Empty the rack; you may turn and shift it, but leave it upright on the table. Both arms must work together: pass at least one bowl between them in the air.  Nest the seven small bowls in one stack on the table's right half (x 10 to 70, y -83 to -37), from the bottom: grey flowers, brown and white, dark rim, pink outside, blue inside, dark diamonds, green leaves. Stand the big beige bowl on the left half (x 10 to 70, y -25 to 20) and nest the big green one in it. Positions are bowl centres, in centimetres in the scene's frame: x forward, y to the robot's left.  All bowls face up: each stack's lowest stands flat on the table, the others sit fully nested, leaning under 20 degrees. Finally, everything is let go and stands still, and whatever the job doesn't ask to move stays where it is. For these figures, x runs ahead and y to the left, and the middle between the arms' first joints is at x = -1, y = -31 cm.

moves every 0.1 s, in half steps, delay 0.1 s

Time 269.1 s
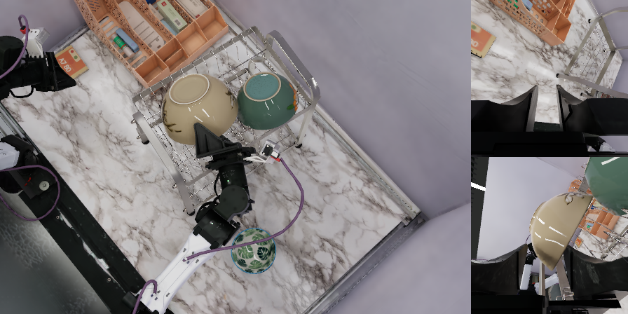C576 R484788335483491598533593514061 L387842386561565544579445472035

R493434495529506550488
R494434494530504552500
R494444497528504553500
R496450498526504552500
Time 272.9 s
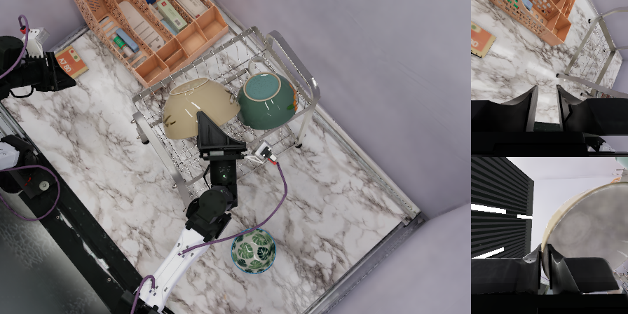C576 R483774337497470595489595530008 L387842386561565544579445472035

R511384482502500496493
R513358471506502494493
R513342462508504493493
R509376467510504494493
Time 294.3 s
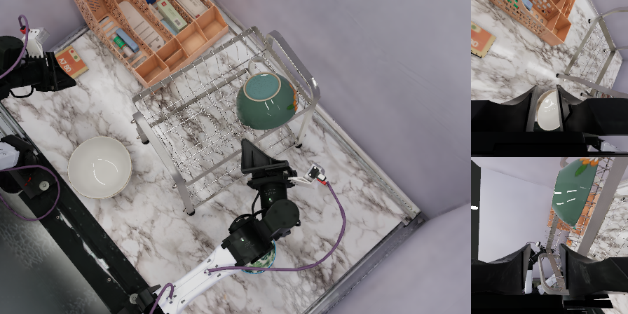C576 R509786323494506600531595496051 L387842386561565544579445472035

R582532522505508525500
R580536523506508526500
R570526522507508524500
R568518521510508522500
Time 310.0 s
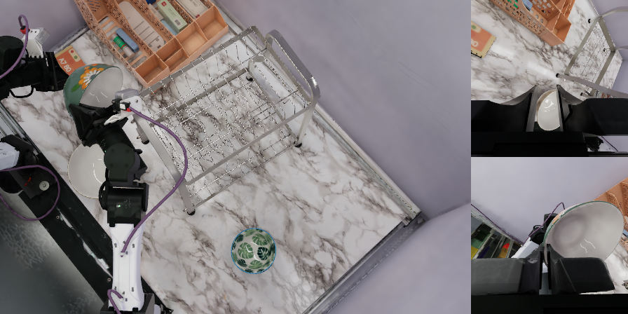C576 R414767340444494582564560548005 L387842386561565544579445472035

R450566478499490454497
R455572478498490453497
R460576479497490455497
R463582480494488455497
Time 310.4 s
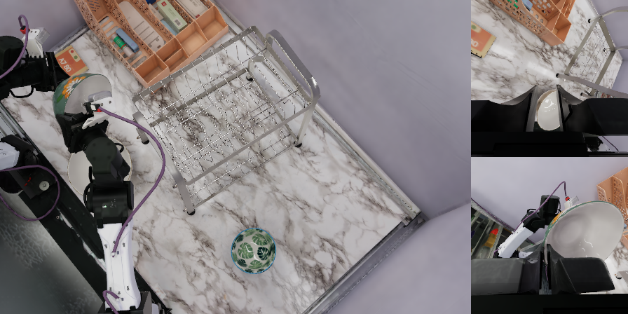C576 R405777338440508579571550549005 L387842386561565544579445472035

R467590482492486454497
R470592485491486457497
R473602486488484456497
R473610490486484455497
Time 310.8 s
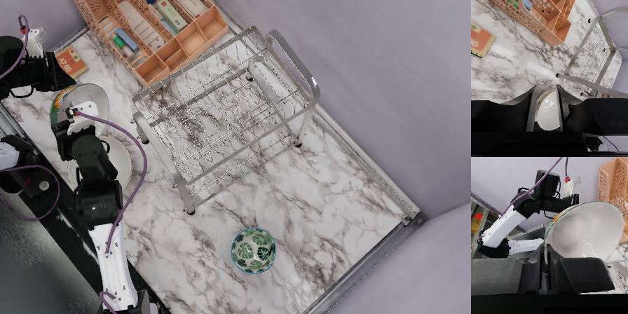C576 R399787335439522576577540550005 L387842386561565544579445472035

R477610492485484458497
R478622494481482455497
R479626491480482454497
R482616489482482457497
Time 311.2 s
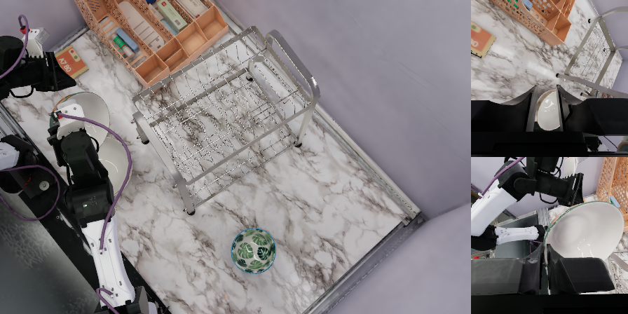C576 R395798334440537571580531552005 L387842386561565544579445472035

R482618485483480454497
R484620481483478454497
R488612484485480458497
R489622481481478455497
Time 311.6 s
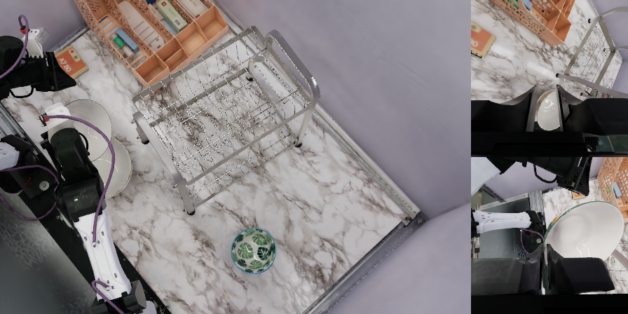C576 R392810332444551566582520554005 L387842386561565544579445472035

R490632478477478453497
R495622480479480456497
R497630474477478453497
R499632470475476450497
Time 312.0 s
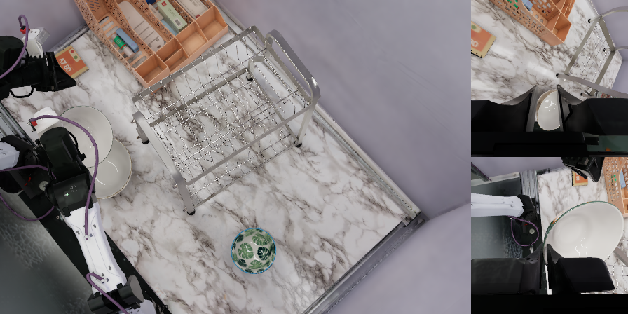C576 R389821330450563559581510558005 L387842386561565544579445472035

R503614473478478455497
R503622470476476451497
R508626465475476450497
R513608467478480455497
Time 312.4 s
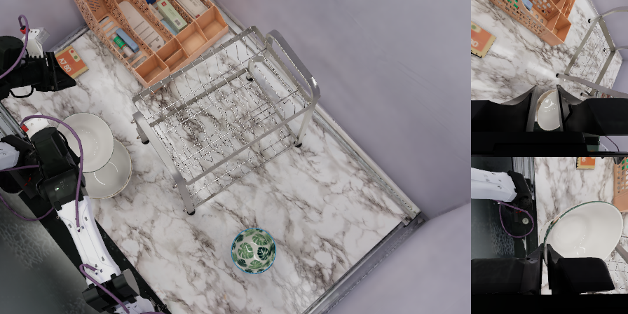C576 R387832329457573553578500563005 L387842386561565544579445472035

R517610465477480453497
R518606464478480455497
R521602465478480455497
R522592466480482461497
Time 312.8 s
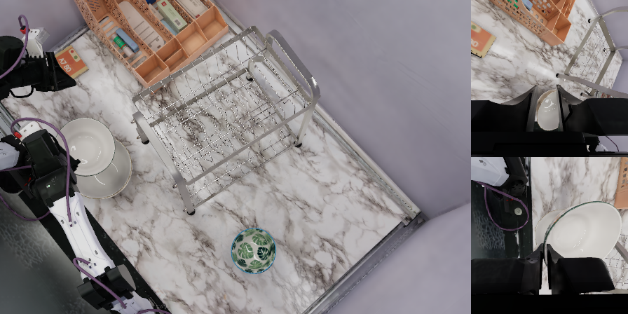C576 R386841327466581548574491567005 L387842386561565544579445472035

R522586466478482462497
R527580466479484464497
R527576466480484465497
R526572464480486465497
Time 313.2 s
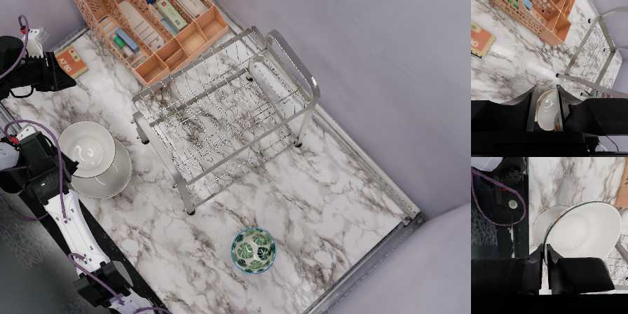C576 R386847327472585546570485570005 L387842386561565544579445472035

R527572463478486466497
R528572465478486466497
R530572464478486466497
R532568463479486468497
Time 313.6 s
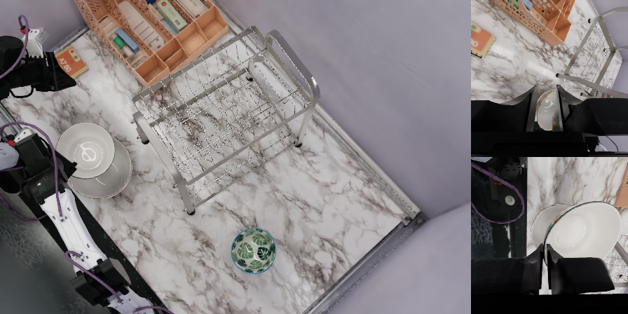C576 R385849326476586545567482572005 L387842386561565544579445472035

R532562463478488471497
R530556464479490475497
R531552466480490477497
R531550466480490477497
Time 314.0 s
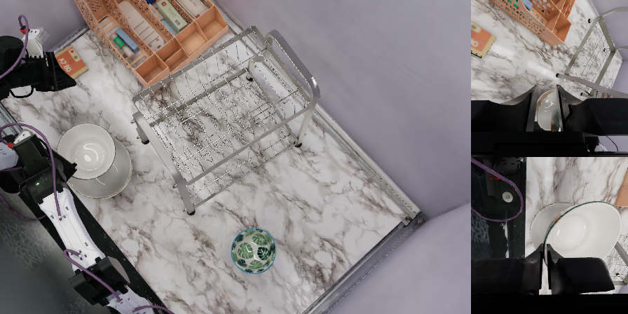C576 R386852326479587544565480573005 L387842386561565544579445472035

R531550466480490477497
R531550466480490477497
R528546468481492479497
R521534472484494484497
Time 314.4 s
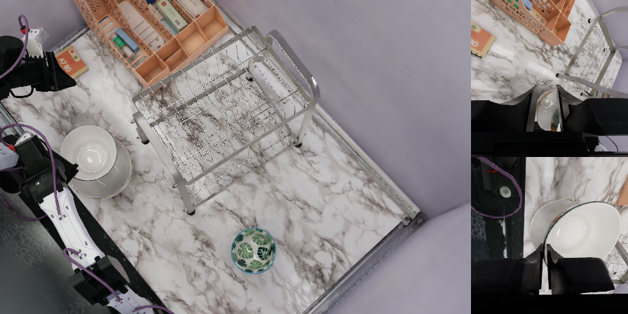C576 R387854324482590540563479575005 L387842386561565544579445472035

R514516480491498492497
R507502489
R501496495
R499492498
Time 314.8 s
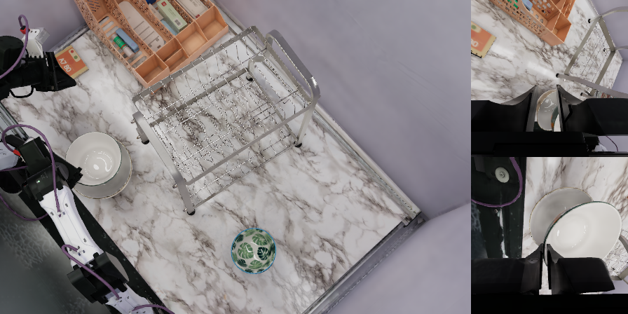C576 R389859321486593534560480578005 L387842386561565544579445472035

R500492500
R500492500
R500492500
R500492500
R500492500
R500492500
R500492500
R500492500
R496514505505500501497
R492536509510500501497
R490556510510500501497
R487564514512500500497
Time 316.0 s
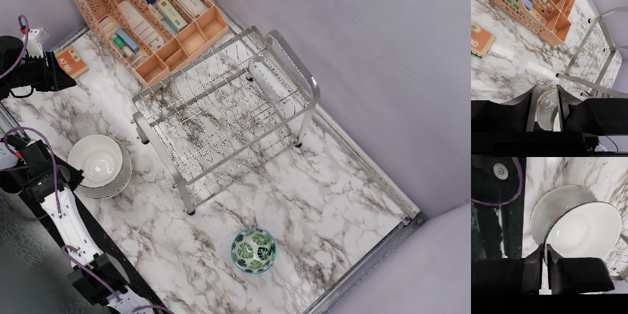C576 R390862320487593534560480578005 L387842386561565544579445472035

R486560520511500503497
R487552521514500504497
R490544522512500505497
R491544521511500503497
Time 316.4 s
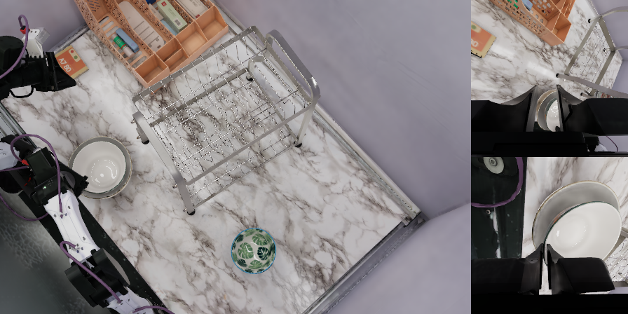C576 R390874319489593534559479578005 L387842386561565544579445472035

R491538517509500504497
R495536515506500503497
R495530512
R497524511503500501497
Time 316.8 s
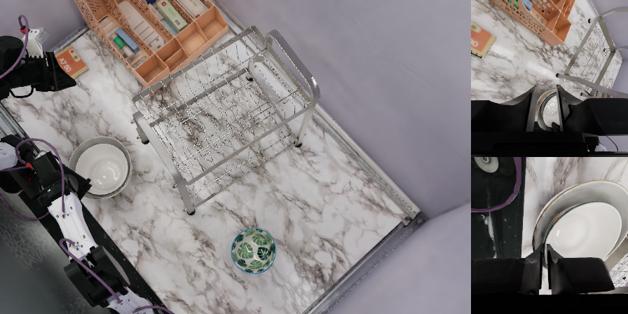C576 R390881319488593535559478578005 L387842386561565544579445472035

R495516512
R496512509
R498512508502500499514
R498512508502500499514
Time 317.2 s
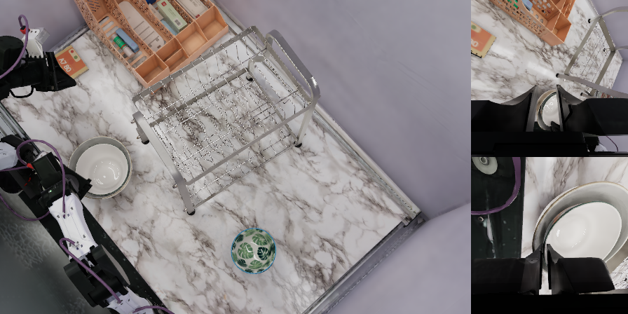C576 R390882319488592536559478577005 L387842386561565544579445472035

R497512506500500500512
R496516498
R498498492494498501500
R498480489494498501500
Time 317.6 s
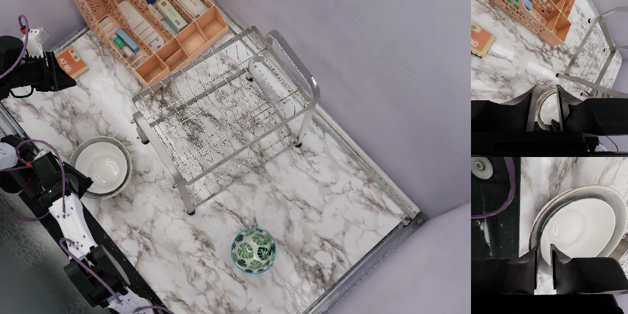C576 R390881321488591539560475576017 L387842386561565544579445472035

R500462488494498501500
R499444487
R501430486
R501422486
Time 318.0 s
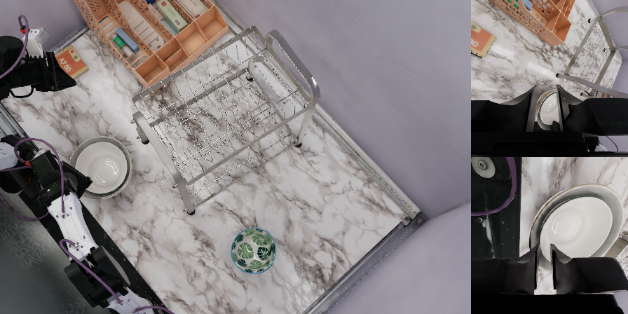C576 R390877321489592539560475576017 L387842386561565544579445472035

R503422477
R506428471492498498500
R509430464489498497500
R510428462488498495500
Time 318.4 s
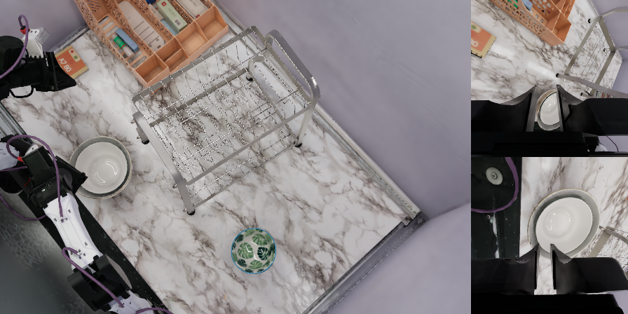C576 R390865321487590541560474576017 L387842386561565544579445472035

R509448464489500497500
R508472470489500497500
R509496472489500497500
R506504478489500497500
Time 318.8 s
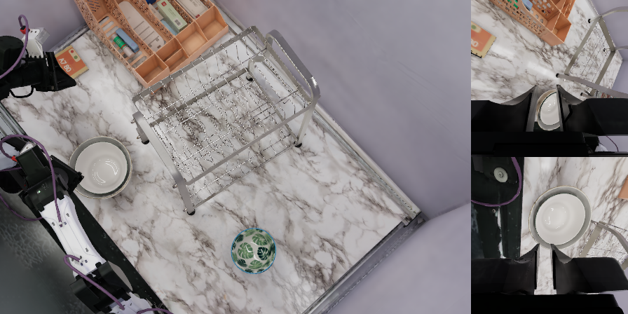C576 R390856320487590541560474576017 L387842386561565544579445472035

R502504483492500498500
R501502486492500498500
R500502488493500500500
R498500492
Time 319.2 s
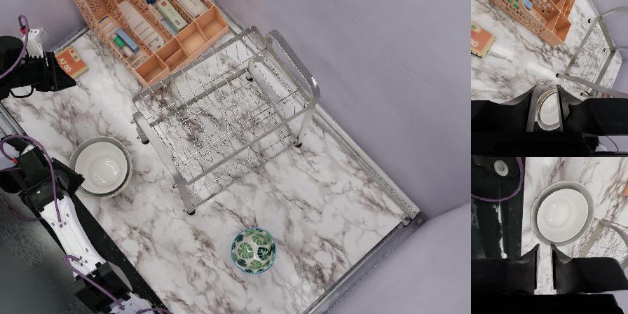C576 R391857317488592538559475577017 L387842386561565544579445472035

R496502498
R497504499
R497504502
R497506502
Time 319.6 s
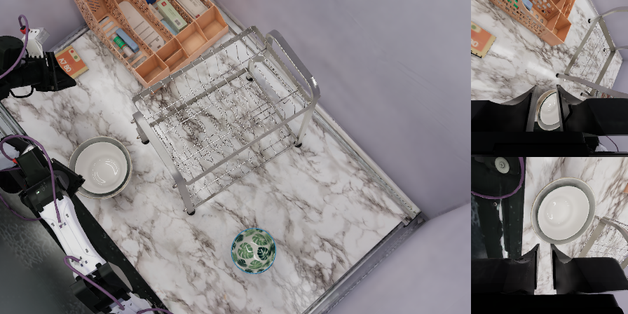C576 R391856317489592538559476577017 L387842386561565544579445472035

R497506502
R497506502
R497506502
R497506502
R497506502
R499504503
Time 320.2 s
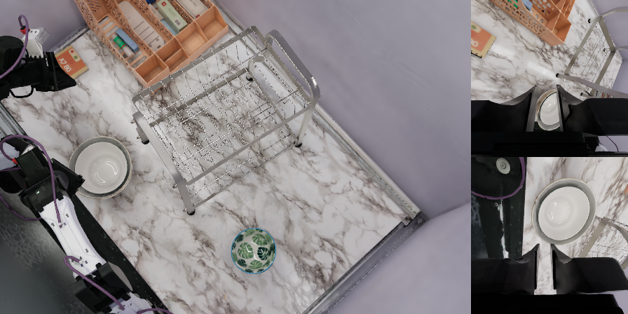C576 R391856317488592537559476577017 L387842386561565544579445472035

R499504503
hold
hold
hold
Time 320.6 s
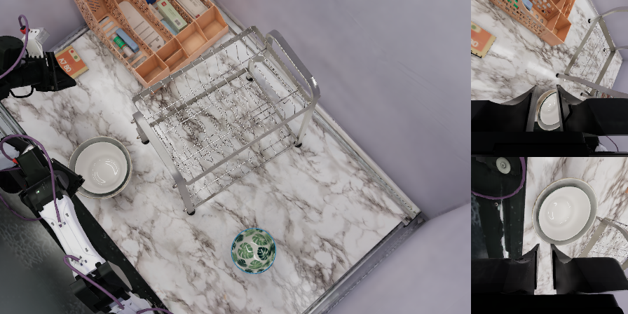C576 R391857317488592537559477577017 L387842386561565544579445472035

hold
hold
hold
hold
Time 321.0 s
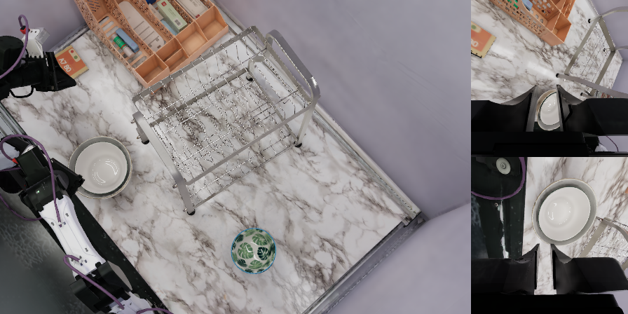C576 R391857317488592537559477577017 L387842386561565544579445472035

hold
hold
hold
hold
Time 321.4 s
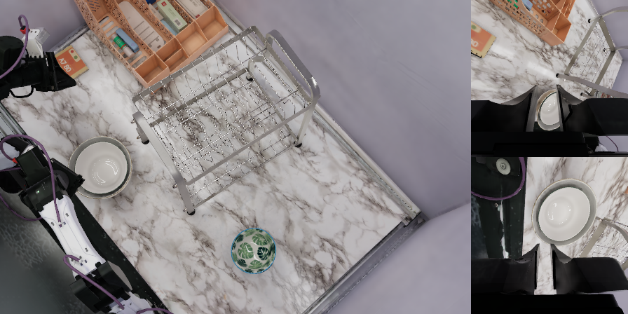C576 R391857317488592537559477577017 L387842386561565544579445472035

done
